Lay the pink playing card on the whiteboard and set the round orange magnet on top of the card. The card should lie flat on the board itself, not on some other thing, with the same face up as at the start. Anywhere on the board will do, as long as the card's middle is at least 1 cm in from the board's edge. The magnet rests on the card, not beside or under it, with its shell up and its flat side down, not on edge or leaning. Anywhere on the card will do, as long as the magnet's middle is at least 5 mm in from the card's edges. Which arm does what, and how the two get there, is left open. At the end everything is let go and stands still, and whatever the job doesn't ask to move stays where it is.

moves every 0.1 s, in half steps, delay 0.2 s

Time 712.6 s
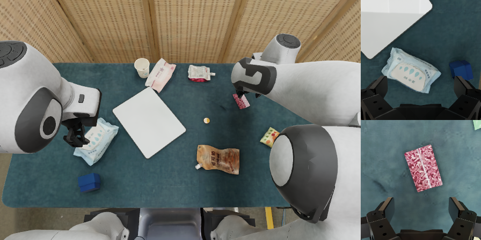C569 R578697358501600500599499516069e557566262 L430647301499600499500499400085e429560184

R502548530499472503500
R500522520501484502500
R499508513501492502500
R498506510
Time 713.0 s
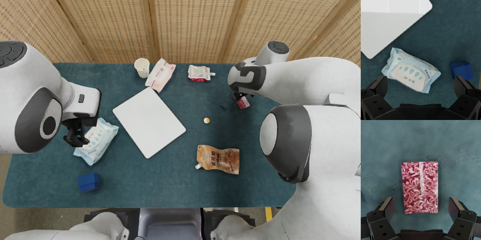C569 R579707362501600499594499534069e559573271 L430647301499600499500499400085e429560184

R499506507
R500508504
R499508503
R501510502
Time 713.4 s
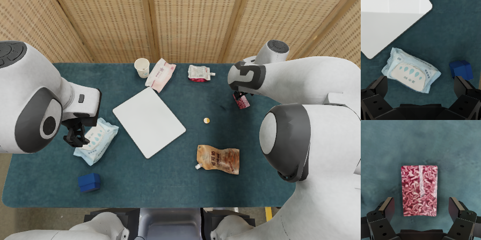C569 R578707363501600500593499536069e559573271 L430647301499600499500499400085e429560184

R499508503
R499506503
R499504503
hold
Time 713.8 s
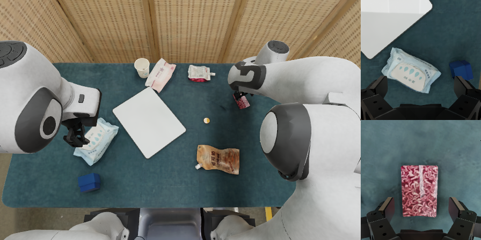C569 R578708363501600500593500536069e559574272 L430647301499600499500499400085e429560184

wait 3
R497512499
R495526498
R495538498
R495546498
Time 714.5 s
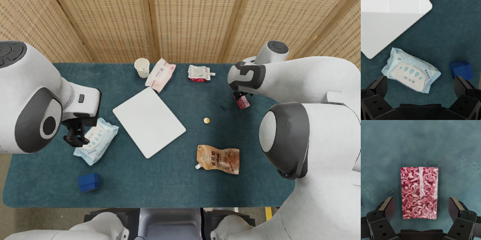C569 R578709363500600499593500536069e559575273 L430647301499600499500499400085e429560184

R497540499
R500530500
R501516502
R502506504
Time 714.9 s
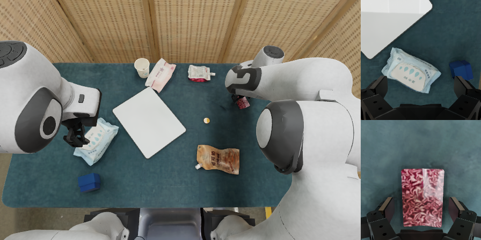C569 R577715363500600499593500536069e559577275 L430647301499600499500499400085e429560184

R502500504
R502498504
hold
hold
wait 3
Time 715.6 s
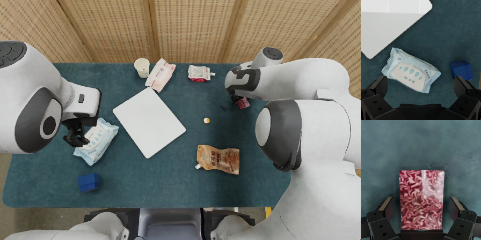C569 R578716363500600500593500536069e559578276 L430647301499600499500499400085e429560184

R500500500500502500479
R499500498500502500479
R499500498500502500480
R499500498500500500495
hold
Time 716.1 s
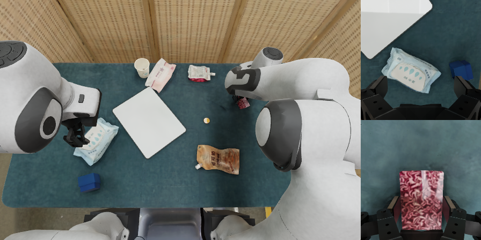C569 R578716363500600500593500536048e560578276 L430647301499600499500499400085e429560184

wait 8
R497490497
R491482495
R477456488
R463432481
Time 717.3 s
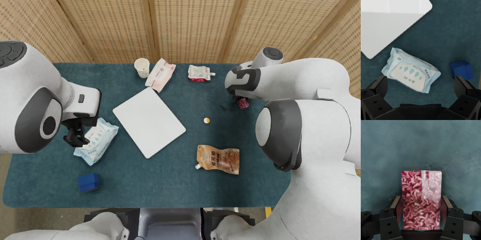C569 R577716363500600500593500536048e559577275 L430647301499600499500499400085e429560184

R424420461
R389414441
R357434423
R343454409
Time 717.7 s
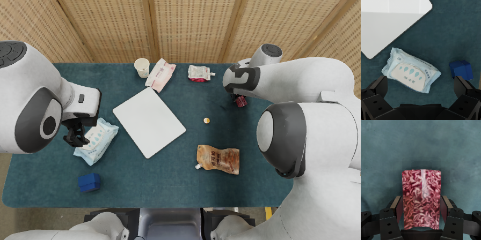C569 R569709363499600501593501536048e557573271 L430647301499600499500499400085e429560184

R339472402
R345482404
R350486411
R353488418
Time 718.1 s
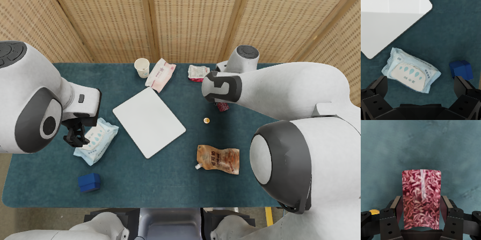C569 R542704351498600499593502536048e550567263 L430647301499600499500499400085e429560184

R354486422502502495500
R355486424502502495500
R353486424504502494500
R354488426504500494500
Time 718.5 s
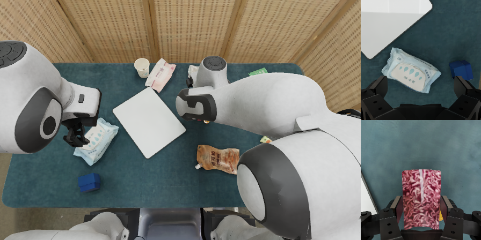C569 R517705340498600498593503536048e543564258 L430647301499600499500499400085e429560184

R371494434
R390500443
R424504461
R452510475
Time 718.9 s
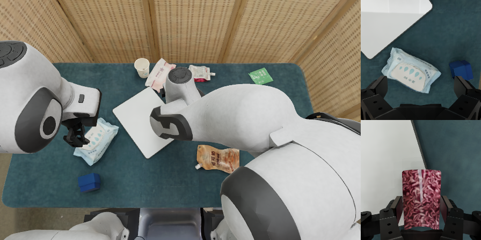C569 R493704329498600498593502536048e537564255 L430647301499600499500499400085e429560184

R481524491
R498536501
R507544506
R507546506
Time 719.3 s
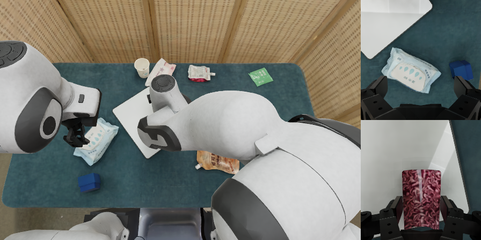C569 R486706325498600499593502536048e534564255 L430647301499600499500499400085e429560184

R508536508
R508526509
R507514512
R506506513
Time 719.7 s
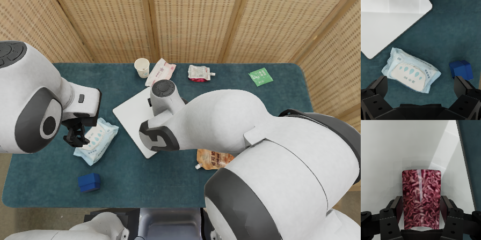C569 R486712324498600499593502536048e532567257 L430647301499600499500499400085e429560184

R506502513
R506500515
R506500513
R506500513
R505500511
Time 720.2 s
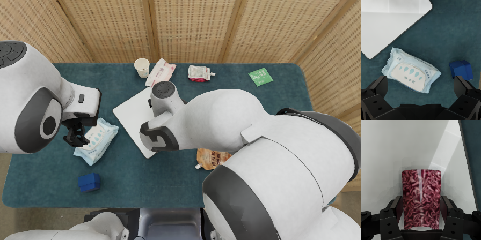C569 R486713324499600499593501536048e532567258 L430647301499600499500499400085e429560184

R502500510
R501502506
hold
R497504499
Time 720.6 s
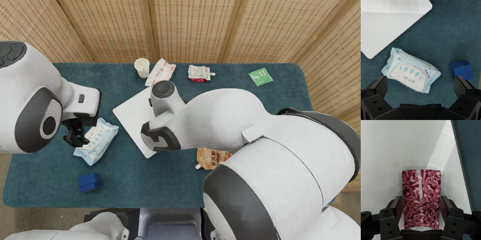C569 R487712326500600500593500536048e532567258 L430647301499600499500499400085e429560184

hold
hold
hold
hold
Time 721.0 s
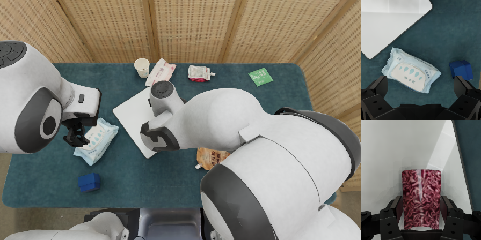C569 R487713326500600500593499536048e531568258 L430647301499600499500499400085e429560184

hold
R502498499500500500520
R502498499500500500520
R504490500500500500519
R509482500500500500506
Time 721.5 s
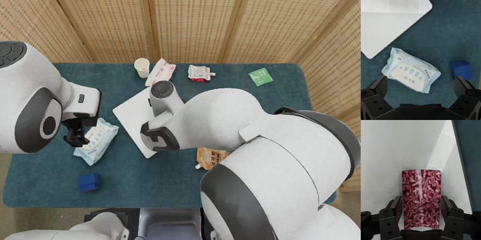C569 R487713326501600500593499536062e531568259 L430647301499600499500499400085e429560184

R525464502
R541446504
R578434509
R610430513
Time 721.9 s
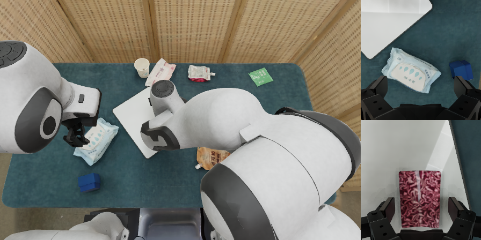C569 R488711327501600500594499535068e533567258 L430647301499600499500499400085e429560184

R641446513
R658464507
R660484502
R655496500
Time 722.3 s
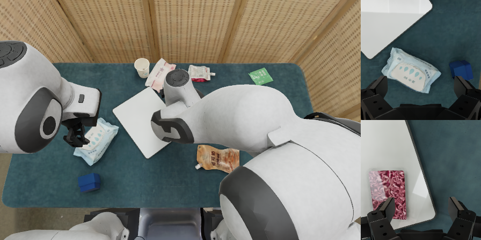C569 R505704333502600501594498535068e539563255 L430647301499600499500499400085e429560184

R630508498498498505500
R606516497499498507500
R572518495501498506500
R548520494501498506500
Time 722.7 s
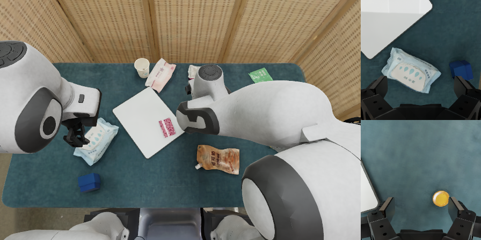C569 R528705336503600500594497535068e546562255 L430647301499600499500499400085e429560184

R521516493501498506500
R505512491501498506500
R496508491501498506500
R494506492501498506500
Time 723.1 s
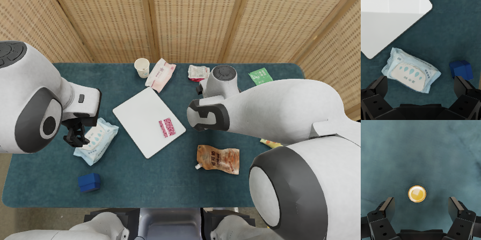C569 R535707336503600499594498535068e548562256 L430647301499600499500499400085e429560184

R495504493502498505500
R495504493502498505500
R496504491
R498502490
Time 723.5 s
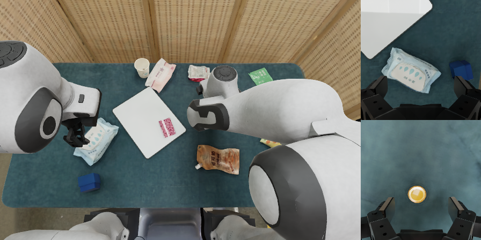C569 R535707336502600500594498535068e548563256 L430647301499600499500499400085e429560184

R498500495
hold
R498496501
R500496500
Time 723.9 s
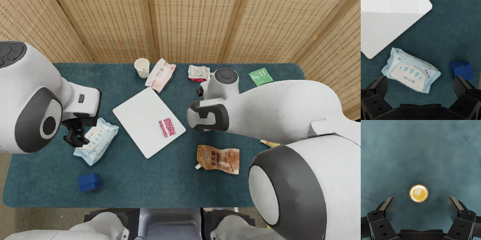C569 R534708335501600500593499536068e548563256 L430647301499600499500499400085e429560184

R502496499
R502496499
R502496499
R500496500
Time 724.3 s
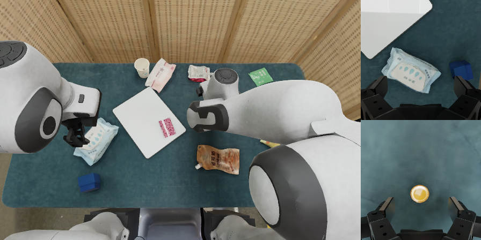C569 R534708335500600500593500536068e548562256 L430647301499600499500499400085e429560184

hold
hold
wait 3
R497512499498500501482
R495526498498500501482
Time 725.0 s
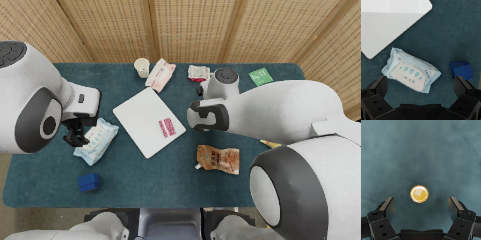C569 R534708336500600501593499536068e548562256 L430647301499600499500499400085e429560184

R495536498498500501483
R494546501
R495546504
R498544505
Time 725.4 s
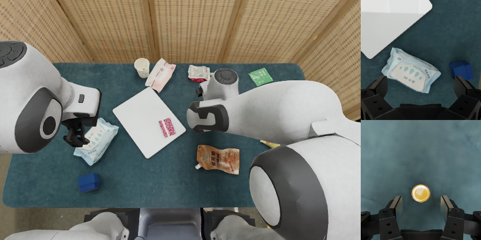C569 R534709335500600500593500536050e548563257 L430647301499600499500499400085e429560184

R499534507
R498526510
R499520512
R499516512
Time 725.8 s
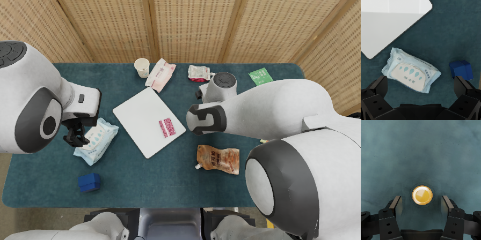C569 R534712334500600500593500536050e547564259 L430647301499600499500499400085e429560184

R499516512
R499516512
R496516511
R496514511
R498510510
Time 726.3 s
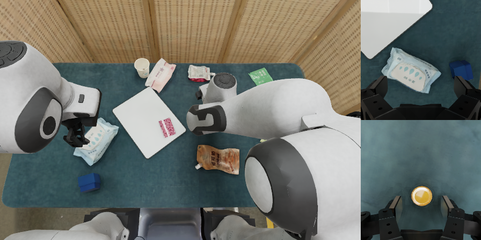C569 R534713334500600500593500536050e547565260 L430647301499600499500499400085e429560184

R499504507
hold
R500496500
R501494497
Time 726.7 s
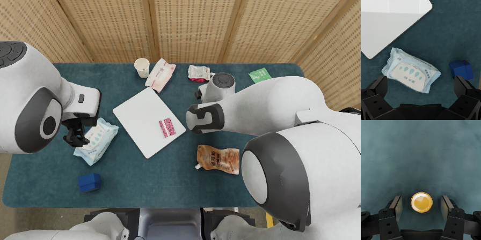C569 R533715336500600500593500536050e547566262 L430647301499600499500499400085e429560184

R500496496
R500496496
R500496496
R500496496
R500496496
R500496496
R500496496500500500460
R500494496500500500460
R500494496500500500460
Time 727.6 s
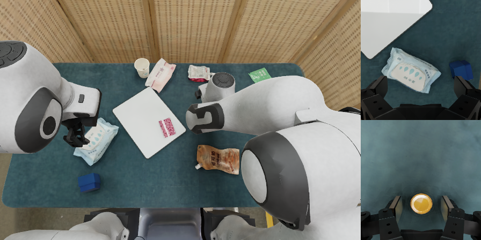C569 R533715336500600500593500536049e547566262 L430647301499600499500499400085e429560184

R500496496500500500466
R502498495500500500473
R502498495500500500473
R502498495500500500473
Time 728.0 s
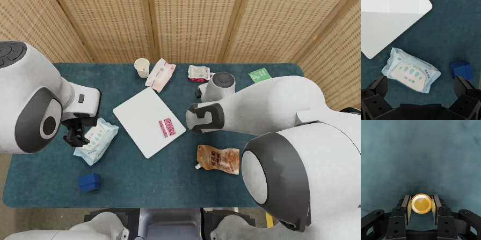C569 R533715336500600500593500536027e547566262 L430647301499600499500499400085e429560184

hold
hold
hold
hold
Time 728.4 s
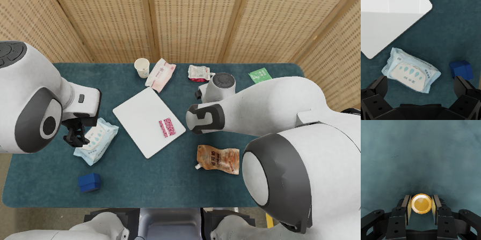C569 R533714335500600500593500536027e547566261 L430647301499600499500499400085e429560184

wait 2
R496494500
R493486499
R480466498
R468446492
R435434485
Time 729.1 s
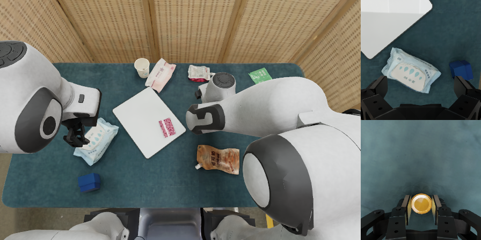C569 R532713336500600501593500536027e547565259 L430647301499600499500499400085e429560184

R405430476
R375448468
R357470462
R352492462
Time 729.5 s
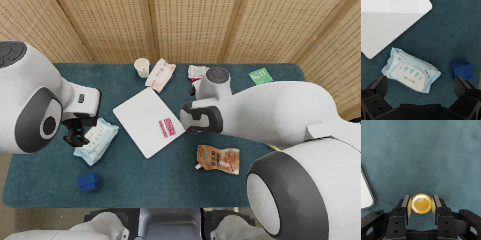C569 R521704334499600501593501537027e545562254 L430647301499600499500499400085e429560184

R356508465
R376518476498502495490
R391526491498502495490
R419532505498502495490
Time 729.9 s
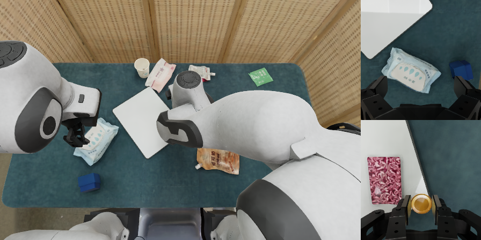C569 R498701326497600501593502536027e540561251 L430647301499600499500499400085e429560184

R439536511498502495490
R466546517499502494490
R482552519499502494490
R491554519499500494490
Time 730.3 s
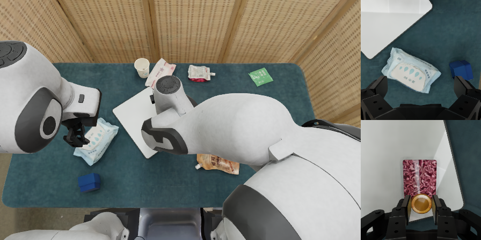C569 R488704324497600500593502536027e537562252 L430647301499600499500499400085e429560184

R492554521
R493546523
R493540525
R493530525
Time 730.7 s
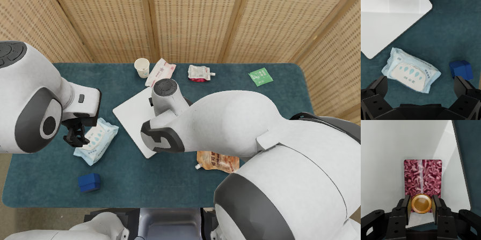C569 R487709323498600498593502537027e535565256 L430647301499600499500499400085e429560184

R493522525505502496490
R495518524505502496490
R495516524505502496490
R497516523
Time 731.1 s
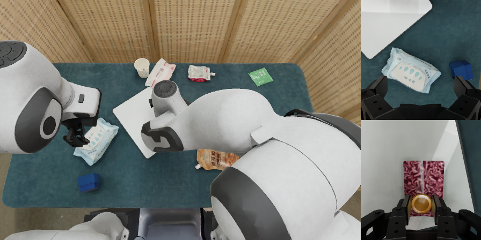C569 R487710323498600498593502536027e534566257 L430647301499600499500499400085e429560184

R497516523
R495516519
R493514514
R494510507
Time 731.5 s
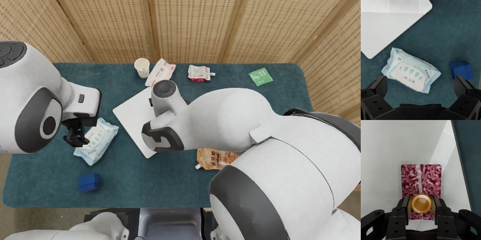C569 R487711325500600500593500536027e534567258 L430647301499600499500499400085e429560184

R496504502
hold
R502494499
R504494498
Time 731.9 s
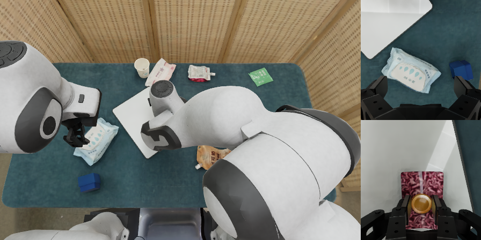C569 R486713326500600500593500536027e532568260 L430647301499600499500499400085e429560184

R504494498
R503494497
R503494497
R503494497
R503494497
R503494497
R503494497
R502496495
R504498494
R504500494
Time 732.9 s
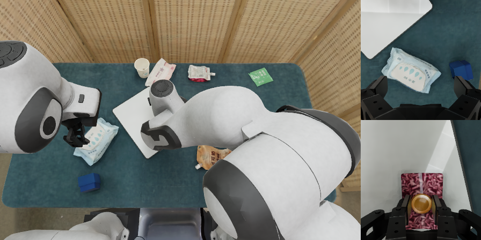C569 R486713327500600501593500536027e532568260 L430647301499600499500499400085e429560184

R504500494497500499540
R502500495498500501540
R501494497498500501540
R501486497498500501540
